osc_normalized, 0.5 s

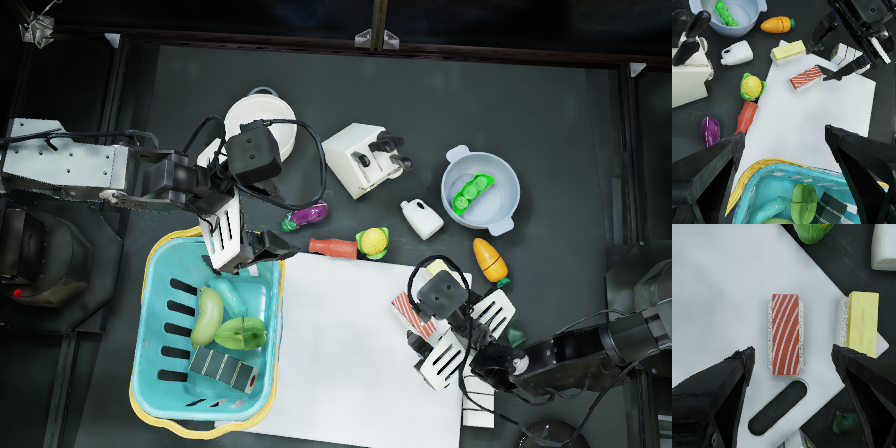R -47 -102 71, 39 42 -82, 72 -69 -1, 59. L 27 99 248, 3 -71 -70, -93 -28 24, 64. Camera -187 23 980, 29 2 -96, 7 -100 0

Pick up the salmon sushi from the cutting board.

[-0.006, -0.006, -0.003, 0.001, -0.019, -0.012, -0.83, 0.088, 0.044, 0.003, 0.258, 0.050, 0.131, -1.00]
